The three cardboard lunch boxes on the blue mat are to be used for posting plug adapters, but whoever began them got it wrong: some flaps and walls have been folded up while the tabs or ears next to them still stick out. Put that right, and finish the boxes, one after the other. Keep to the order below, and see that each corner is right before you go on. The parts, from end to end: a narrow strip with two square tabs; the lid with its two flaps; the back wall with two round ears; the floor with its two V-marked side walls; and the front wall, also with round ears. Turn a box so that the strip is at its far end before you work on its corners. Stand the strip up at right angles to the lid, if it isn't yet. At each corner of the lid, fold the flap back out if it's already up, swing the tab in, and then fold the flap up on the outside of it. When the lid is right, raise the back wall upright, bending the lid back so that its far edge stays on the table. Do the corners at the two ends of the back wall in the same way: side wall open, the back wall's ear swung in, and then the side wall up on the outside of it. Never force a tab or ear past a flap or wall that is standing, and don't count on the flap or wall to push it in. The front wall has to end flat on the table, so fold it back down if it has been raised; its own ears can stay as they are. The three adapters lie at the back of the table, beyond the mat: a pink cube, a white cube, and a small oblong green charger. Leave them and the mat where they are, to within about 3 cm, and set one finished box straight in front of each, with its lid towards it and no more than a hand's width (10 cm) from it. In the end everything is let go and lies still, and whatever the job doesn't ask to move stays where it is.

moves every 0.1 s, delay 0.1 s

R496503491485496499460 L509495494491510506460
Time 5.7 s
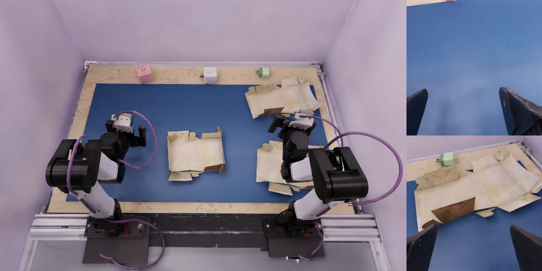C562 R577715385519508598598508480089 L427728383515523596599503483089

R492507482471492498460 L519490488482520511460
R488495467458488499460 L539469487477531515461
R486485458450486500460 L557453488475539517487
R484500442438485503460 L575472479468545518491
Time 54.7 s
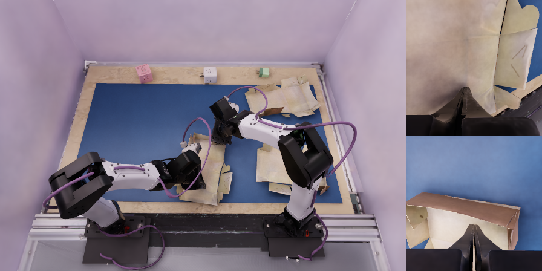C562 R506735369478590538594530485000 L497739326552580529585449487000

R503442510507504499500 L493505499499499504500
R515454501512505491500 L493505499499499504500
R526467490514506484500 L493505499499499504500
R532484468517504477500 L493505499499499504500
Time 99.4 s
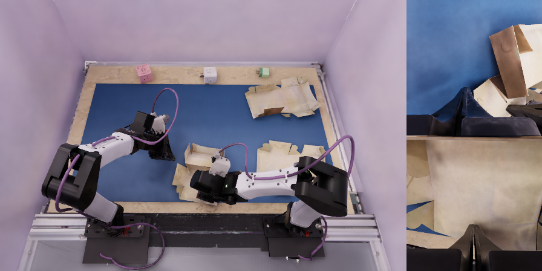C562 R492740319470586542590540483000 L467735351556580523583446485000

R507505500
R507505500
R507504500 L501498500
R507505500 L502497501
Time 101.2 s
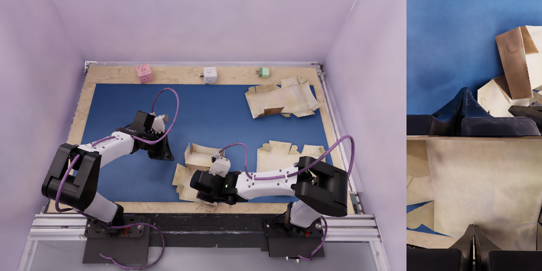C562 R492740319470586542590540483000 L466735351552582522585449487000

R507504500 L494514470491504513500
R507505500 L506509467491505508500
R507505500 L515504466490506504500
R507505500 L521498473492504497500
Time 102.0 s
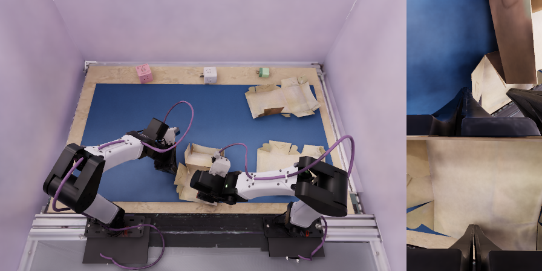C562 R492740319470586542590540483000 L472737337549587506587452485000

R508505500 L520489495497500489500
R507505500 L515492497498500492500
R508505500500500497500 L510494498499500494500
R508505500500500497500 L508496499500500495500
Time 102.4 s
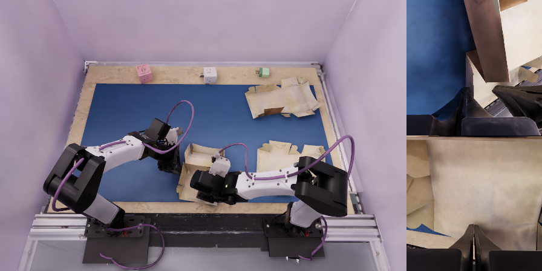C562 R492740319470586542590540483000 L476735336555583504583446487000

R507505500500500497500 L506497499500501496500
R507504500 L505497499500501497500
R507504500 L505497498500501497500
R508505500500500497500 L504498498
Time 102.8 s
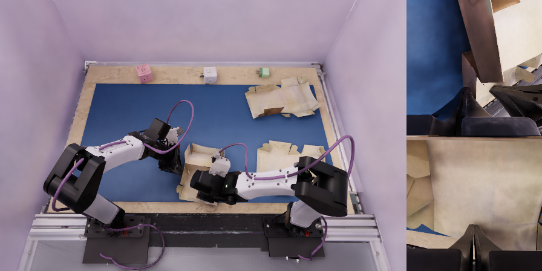C562 R492740319470586542590540483000 L477735336556583504582444487000

R507505500500500497500 L503499499
R507505500500500497500
R507504500
R507504500 L499501498
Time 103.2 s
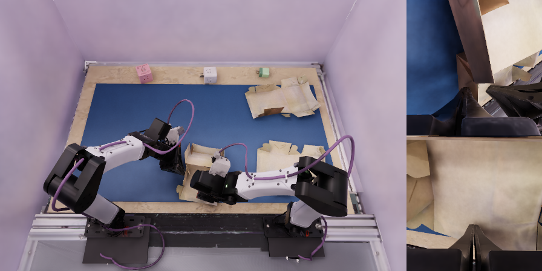C562 R492740319470586542590540483000 L478734336558581504581443486000

R507505500500500497500 L498501498
R507505500500500497500 L498501498
R508505500500500497500 L498502498
R508505500500500497500 L498503498
R507504500 L498503498
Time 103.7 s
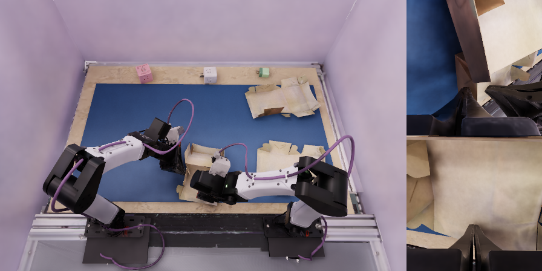C562 R492740319470586542590540483000 L478734336559581504580442486000

R507505500500500497500 L498502498
R507505500 L499502499
R508505500500500497500
R507505500
R507505500
R507505500500500497500
R515498497499500494500 L490494495497500502500
R522491495498500490500 L481488491494501503500
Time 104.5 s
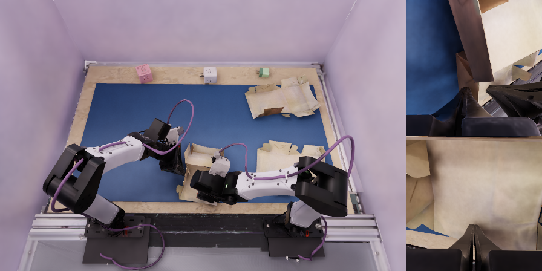C562 R492740319470586542590540483000 L478734336558581503581442486000

R520473496498500491500 L481474493495500503500
R513454498499500494500 L485461500499500501500
R502443500 L494454505500499499500
R496439502501500502500 L499454505500498498500
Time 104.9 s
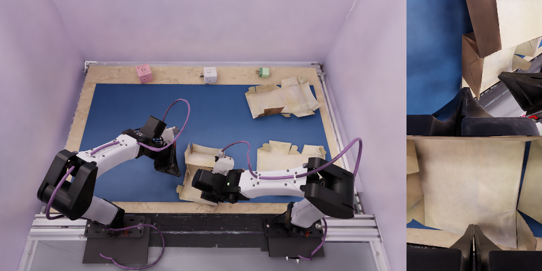C562 R497737317477589540593532482000 L474730333556583500583444491000

R500451502495493501500 L504469499498496506500
R505463502488485499500 L508482493497495514500
R515476519483487501500 L522493482499498519500
R522483536480491503500 L534500473501502522500
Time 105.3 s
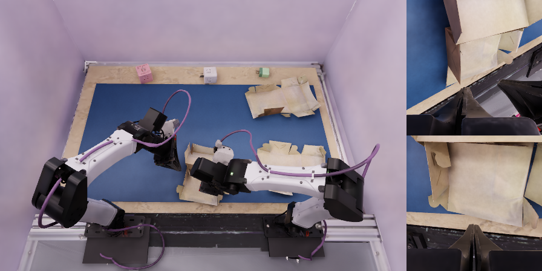C562 R496723320474589537593533484000 L476719333554584502584447490000

R520493532483494505500 L528509478502501519500
R511497519486493506500 L517514488502498516500
R498497501491491506500 L503511501502494511500
R491494494494491505500 L498505510503493508500
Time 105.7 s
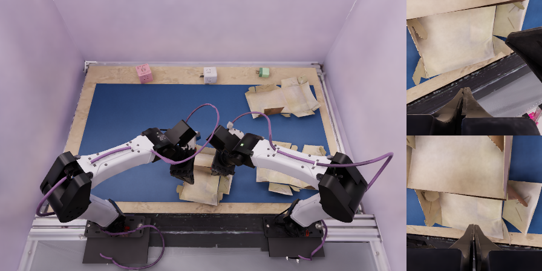C562 R505723332475594524592531477000 L486720323541591498590460482000

R491491495496494505500 L498501510503495505500
R492491498497495505500 L499500509502496504500
R492490499498496505500 L499499508502497503500
R493490500498497504500 L499499508502498503500
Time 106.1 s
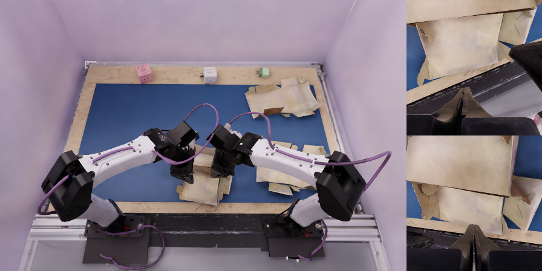C562 R504724331473594520593531481000 L486721324538593500592463486000

R494491501499498504500 L500499506502499502500
R495492502500499503500 L500500504
R498496501 L499500502
R499497501
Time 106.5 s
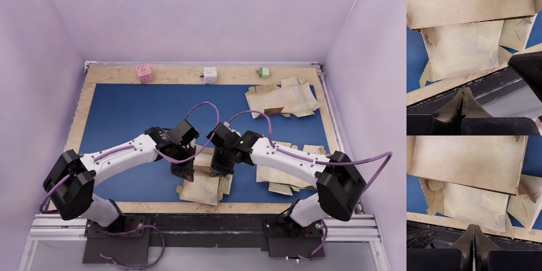C562 R503722331469593518592534482000 L486721325536593503593465486000

R499498501
hold
hold
hold
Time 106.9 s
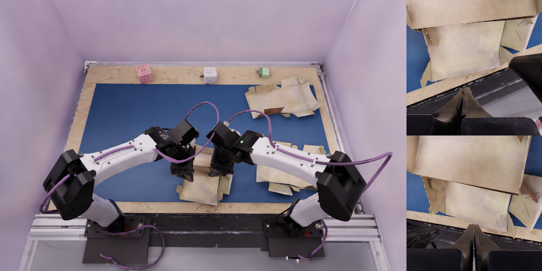C562 R502722331469593518592534483000 L486721325535593503593465486000

hold
R506492506504498507500 L510502499513494495500
R511485513509495514500 L519504497527487491500
R535490520512499519500 L523512487526490490500
R555499522514503519500 L525513483520493490500
R550508518511504515500 L520519499512493492500
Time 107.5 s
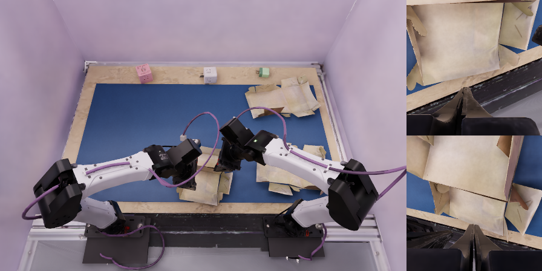C562 R507719335461589523589543484000 L488725319537592516592466482000

R533511514510502512500 L510529507507493495500
R507513509508497509500 L502534508503494498500
R496518505507495507500 L499533506502496499500
R495526500504495504500 L501525505502497498500
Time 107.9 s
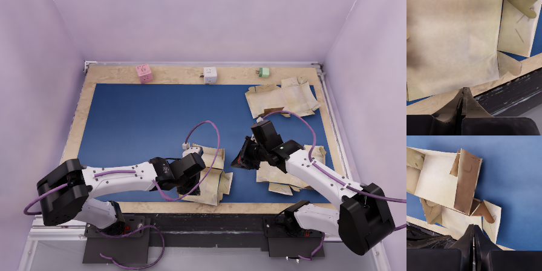C562 R522722340453581535581555481000 L492733317539589523592464483000

R497536497501497502500 L501520505503497498500
R500537494 L500516505502498498500
R501531494499498500500 L498515504502498499500
R499517497 L497511503
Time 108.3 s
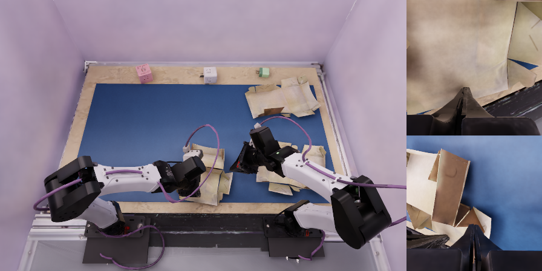C562 R522731339452582533582555482000 L492738317539589524592464484000

R498508500502498502500 L496508502
R499507498 L497506502
R500508496 L496506502
R501508495 L496506502
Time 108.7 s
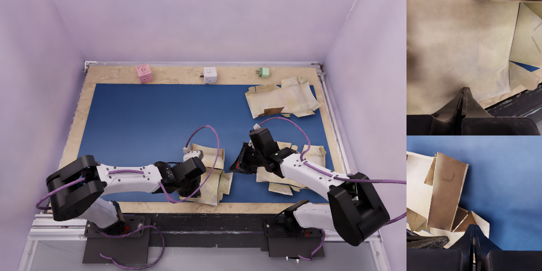C562 R521732340451580534581556483000 L492739317540589524592464483000

R501509494 L495506502
R501508495 L495505502
R500504498 L495505501
L495505501
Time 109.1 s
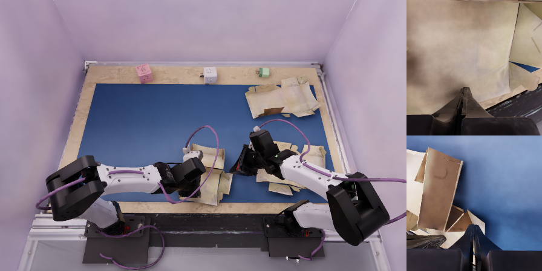C562 R522734339451581533581556484000 L492740317540588524591463483000

L495505502
L495505501
L495505501
R497503495499502498500 L495505501
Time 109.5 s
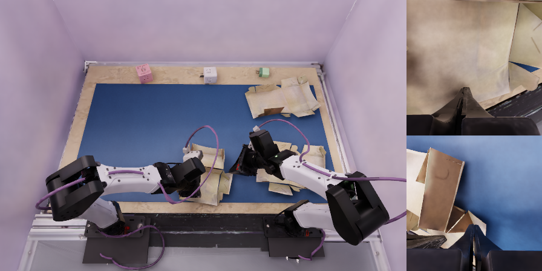C562 R521734339450580533581557484000 L492740317541588524591463483000

R493505492498504496500 L495505501
R488505489499504495500 L495505501
R485504488500504495500 L495505501
R486502492502506496500 L495505501
R486500496503507497500 L495505501
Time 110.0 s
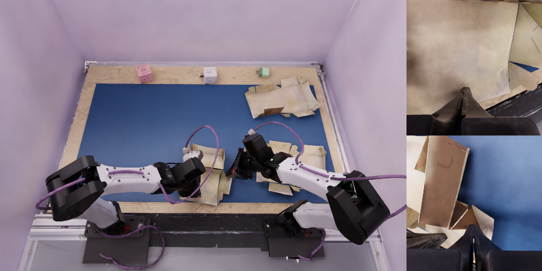C562 R518734336452581532582555485000 L492740318541588524591462483000

R487499498505507497500 L495505501
R487498498506506498500 L495505501
R490498500505506498500 L495505501
R494498502504506499500 L495505501
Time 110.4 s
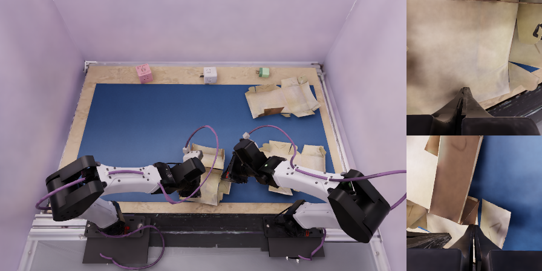C562 R513734332454582535583553486000 L492740318541588524591462483000

R512497510499500502500 L495505501
R527497515495493506500 L495505501
R538497525497495505500 L495505501
R538498525501496503500 L495505501
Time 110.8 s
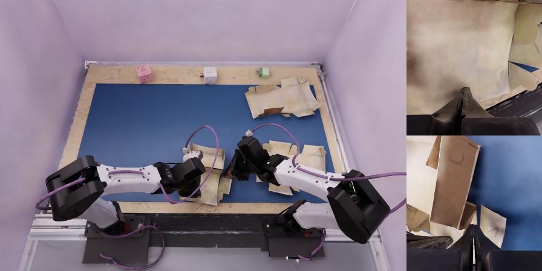C562 R517734337453580536581556482000 L492740318541588524591462484000

R529503507500495498500 L495505501
R525507497497495496500 L495505501
R517508492496496496500 L495505501
R510506491496497497500 L495505501
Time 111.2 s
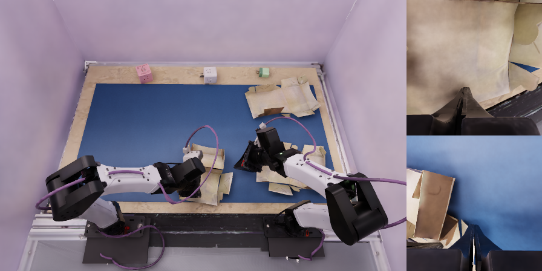C562 R527734344453580537581556483000 L492740318541588525591462484000

R503504490496497498500 L495505501
R501503491497498498500 L495504501
R501503493497498498500 L495505501
R501502494497499499500 L495505501
